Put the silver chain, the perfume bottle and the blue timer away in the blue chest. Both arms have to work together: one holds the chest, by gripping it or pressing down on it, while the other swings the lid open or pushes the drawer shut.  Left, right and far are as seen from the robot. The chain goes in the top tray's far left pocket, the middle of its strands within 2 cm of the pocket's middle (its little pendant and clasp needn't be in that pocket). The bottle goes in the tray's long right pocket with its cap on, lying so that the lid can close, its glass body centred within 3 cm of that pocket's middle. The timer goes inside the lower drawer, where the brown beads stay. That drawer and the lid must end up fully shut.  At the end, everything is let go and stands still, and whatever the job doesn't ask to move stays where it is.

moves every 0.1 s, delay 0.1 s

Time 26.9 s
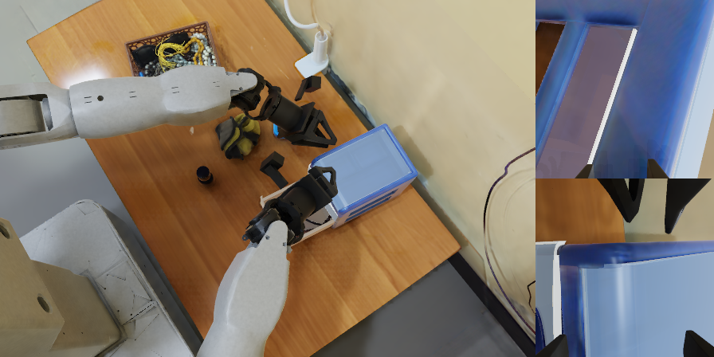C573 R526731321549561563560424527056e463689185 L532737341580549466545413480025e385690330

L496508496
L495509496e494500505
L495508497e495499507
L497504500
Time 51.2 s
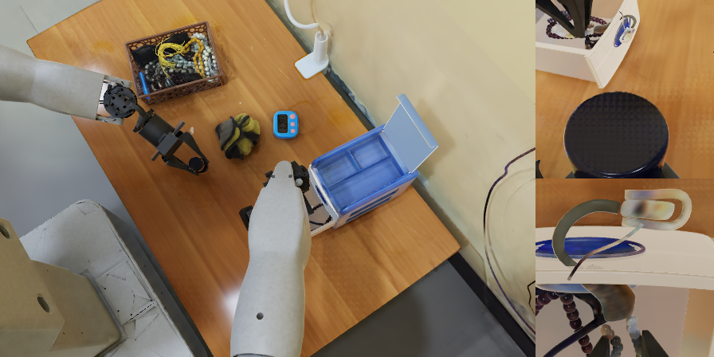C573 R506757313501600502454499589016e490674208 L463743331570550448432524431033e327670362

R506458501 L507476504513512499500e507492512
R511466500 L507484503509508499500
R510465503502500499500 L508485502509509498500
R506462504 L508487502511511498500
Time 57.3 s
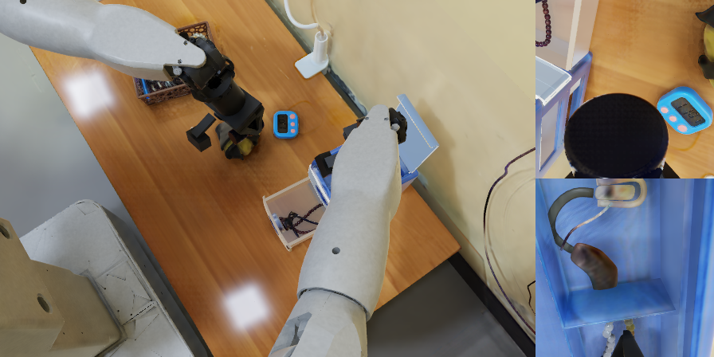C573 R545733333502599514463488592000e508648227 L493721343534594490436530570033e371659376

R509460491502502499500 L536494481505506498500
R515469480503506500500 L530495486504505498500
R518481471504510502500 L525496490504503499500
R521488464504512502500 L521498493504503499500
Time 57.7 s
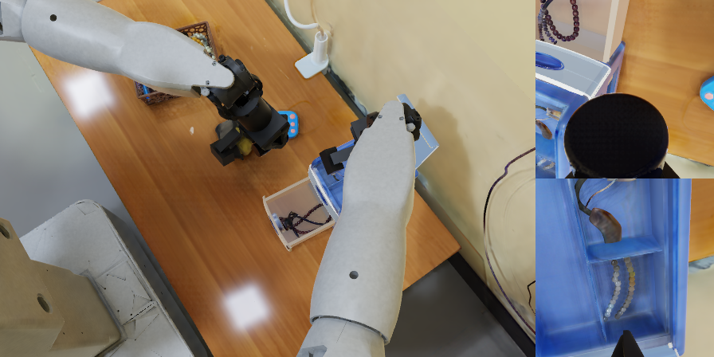C573 R551718327503598521472481594000e513644216 L506719335535593493442528577033e382661372

R514497472501507501500 L514499497503502500500
R511497473501507502500 L515498496503502500500
R510492475503509503500 L517498494503502499500
R512489471505511503500 L521497491504503499500
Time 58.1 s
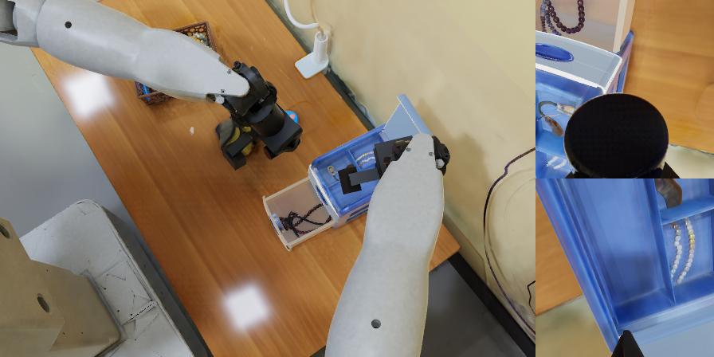C573 R554717317502598522482479596000e514643206 L510720335535594496443524579033e388661370

R514493475503508501500 L515497493502502499500
R517493473503510501500 L519497491503503499500
R516490473505514503500 L523499491505503499500
R509491482504510503500 L520498495504502499500
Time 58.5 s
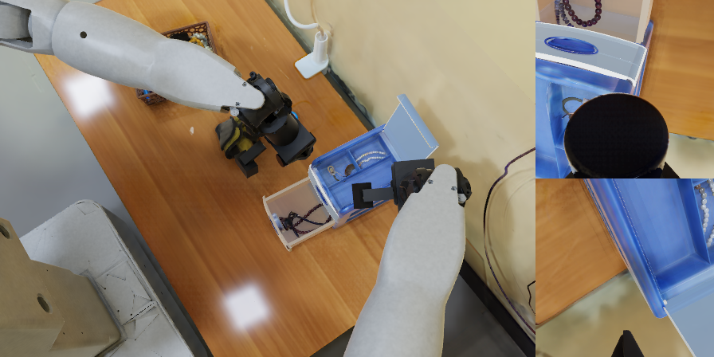C573 R561712307503596528499472596000e514641195 L518720331536593499447521582033e396661366

R511492484504511503500 L524495488503503499500
R513490487506515504500 L527496488505505499500
R513489490507518504500 L533497487506505499500
R511491491506518504500 L534495483506505498500
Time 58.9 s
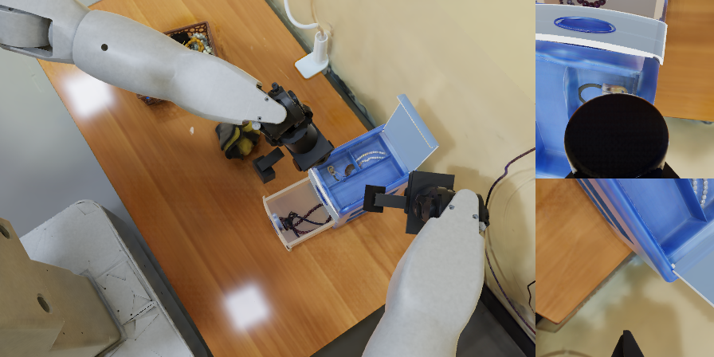C573 R566708303505594535518465592000e513641189 L526720328536593503451516586033e404660362

R511492492506518504500 L534495483505505498500
R510491494507518504500e493508488 L533495484505505499500
R511490494507518504500e493508488 L532498487505504499500
R508493493507518505500 L530500490504503499500
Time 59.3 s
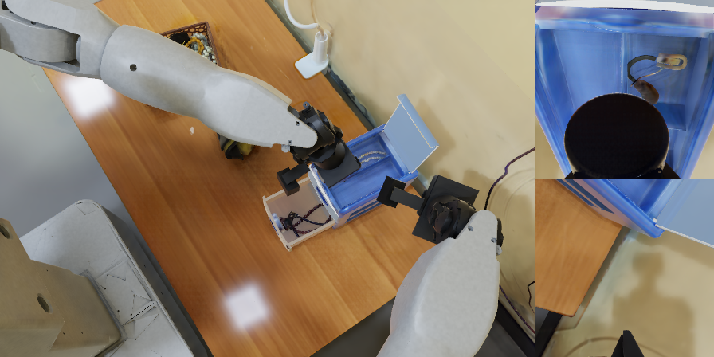C573 R572702301511589543546457577000e511643183 L539720321538592507457510590033e417658354

R508495492506517505500 L525507493502502499500
R507495493505515504500 L519511496
R506495495504510502500 L511509499
R506494497504510502500 L507507500
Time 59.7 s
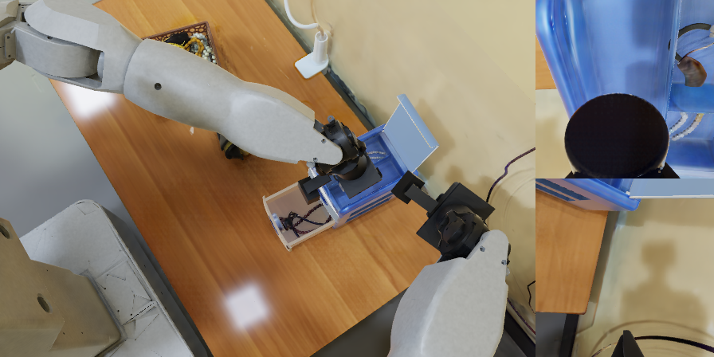C573 R574700298516587547562454564000e510644180 L546723318538592507459510591033e423657349

R507494497505512503500 L506505502
R506494496504511503500 L505505503
R502499497502506502500 L502503502
R502498498502505501500 L502501500
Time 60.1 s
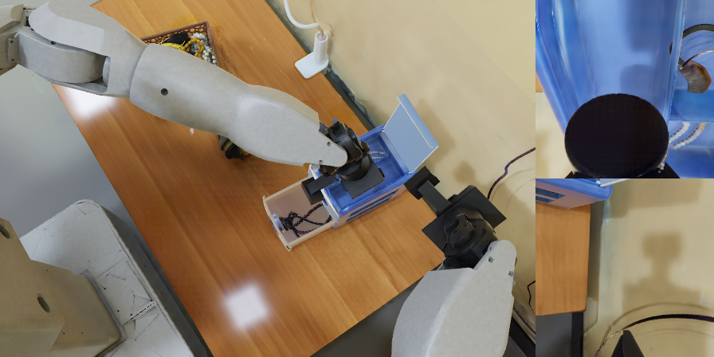C573 R577698297519585549571454553000e509645179 L547725319538592508458510590033e424658347

R503496499503506501500 L502502501
R504495498503508502500 L502503501
R505495497503508502500 L501503500
R503496498503506502500 L501502500
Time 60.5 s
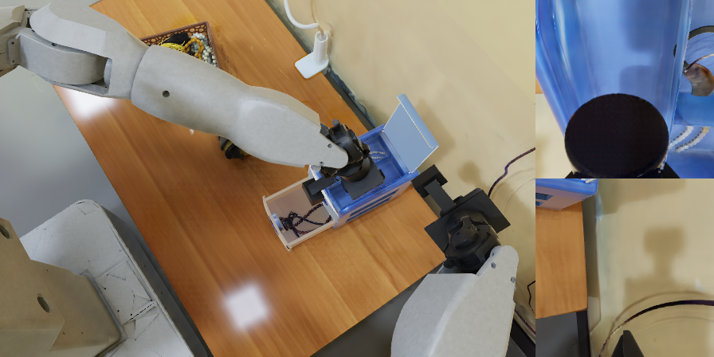C573 R579696297523583550577453543000e508646178 L547726319538592508459510591033e424658347

R501499499501503501500
Le502496502
Le502496502
L501499502
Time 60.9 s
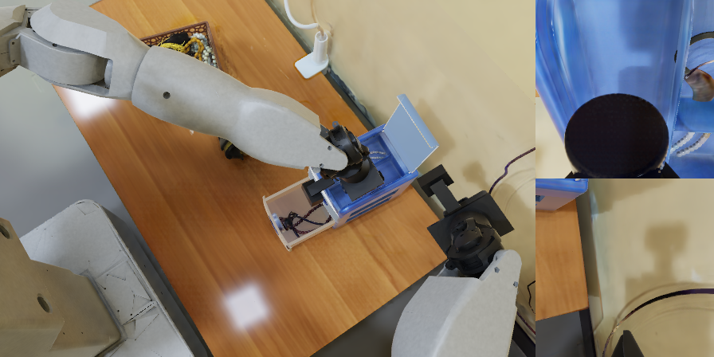C573 R579696296523583550578453542000e508646177 L546728318537592508459509591033e424657347

L502498503
L501499502
hold
hold
